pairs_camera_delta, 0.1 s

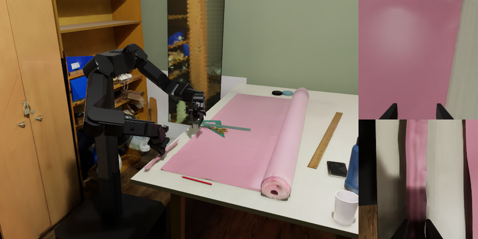R -90 174 1751, 19 73 66, 91 13 -40, 14. L 96 39 1921, -12 93 -34, -98 -7 16, 33. Camera 796, 0 -94 -34

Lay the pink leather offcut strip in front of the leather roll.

R: position x=-5 y=+12 z=+8 rotation rx=+0.6 ry=-0.4 rz=+0.7 grip=-6 | L: rotation rx=+0.0 ry=+0.0 rz=-0.1 grip=-1
